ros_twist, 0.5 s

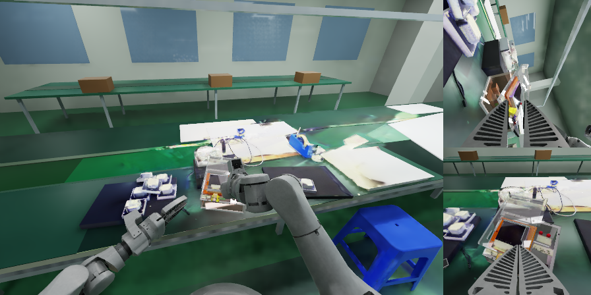R 459 4 171, 76 19 -62, 24 -97 0, 0. L 409 185 123, 81 -59 0, -13 -18 97, 30. Base. Camera -117 26 685, 87 0 -50, 0 -100 1

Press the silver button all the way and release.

right_twist: {linear: {x: 0.022, y: -0.013, z: -0.077}, angular: {x: -0.03, y: 0.11, z: -0.01}}
right_gripper: {position: 0.000}
left_twist: {linear: {x: 0.032, y: -0.084, z: -0.037}, angular: {x: 0.01, y: 0.00, z: 0.00}}
left_gripper: {position: 0.029}
cmd_vel: {linear: {x: 0.000, y: 0.000}, angular: {z: 0.000}}
